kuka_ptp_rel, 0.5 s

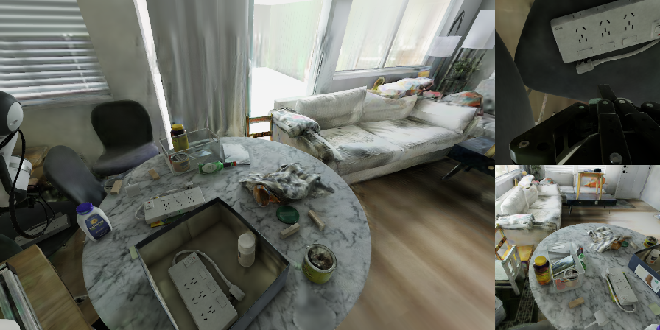R joints 42 59 28 -101 -99 160 84, 184 638 -88, 17 35 -92, -89 47 1, 0. Camera 231 -508 597, 67 46 -58, 58 -82 1

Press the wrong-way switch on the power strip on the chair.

PTP_REL {A1 4.09, A2 10.96, A3 -0.97, A4 13.01, A5 -4.21, A6 1.48, A7 0.05}
GRIP(0.0)
